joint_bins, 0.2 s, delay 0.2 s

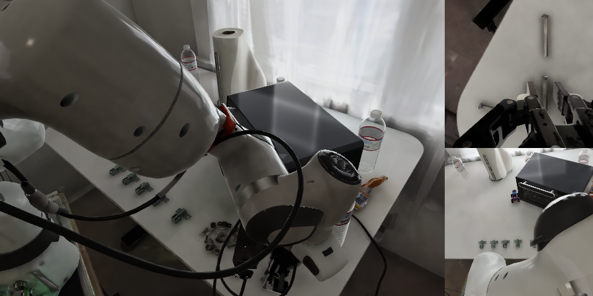R joints -74 38 37 -121 -30 133 28, 401 -278 17, -21 18 -96, 67 74 -1, 27. Camera 190 -541 647, 35 70 -62, 86 -51 -9

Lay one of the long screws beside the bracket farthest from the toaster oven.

128 128 128 127 128 129 128 76
